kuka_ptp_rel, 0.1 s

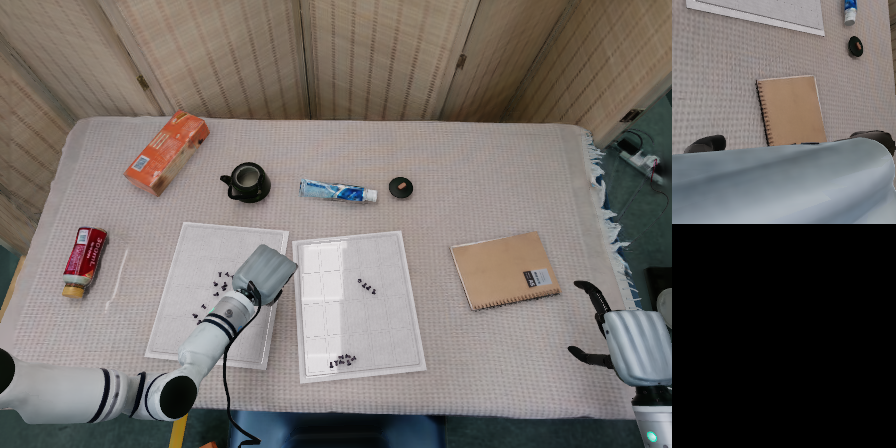R joints 2 -67 5 -88 -88 86 -5, 332 -424 196, 49 42 -77, 85 -5 52, 103, tips -17 69 145, -20 159 147, -29 79 93, -42 84 75, -56 85 63. L joints -64 -80 -6 -104 29 54 54, 425 98 106, -8 -24 -97, 87 -49 5, 8, tips 5 100 110, 25 113 140, 24 81 82, 39 86 72, 57 83 68. Camera 208 -20 875, 42 1 -91, -2 -100 -2

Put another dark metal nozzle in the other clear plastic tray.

L: PTP_REL {A1 -2.15, A2 -1.57, A3 -0.45, A4 2.35, A5 -1.57, A6 -1.39, A7 0.31}
L: GRIP(2.4)
